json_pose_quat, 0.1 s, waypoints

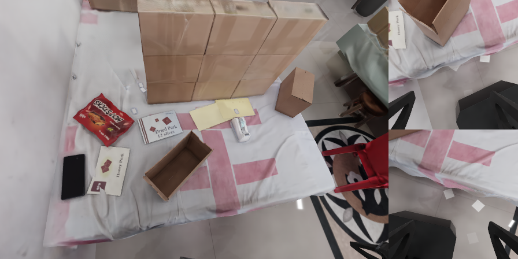R 481 -222 272, 46 10 -88, 20 -98 0, 99. L 578 172 272, 42 -20 -89, -42 -91 0, 99. Base. Camera 703 175 711, 37 -26 -89, -27 -95 17
{"right": {"position": [0.481, -0.222, 0.272], "rotation": [0.026, -0.966, -0.095, -0.239], "gripper": 0.099}, "left": {"position": [0.578, 0.172, 0.272], "rotation": [0.053, 0.948, -0.207, 0.234], "gripper": 0.099}, "base": [0.000, 0.000, 0.000]}

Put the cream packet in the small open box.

{"right": {"position": [0.481, -0.222, 0.271], "rotation": [0.028, -0.967, -0.089, -0.236]}, "left": {"position": [0.578, 0.171, 0.272], "rotation": [0.058, 0.949, -0.203, 0.234]}, "base": [0.023, -0.011, 0.017]}
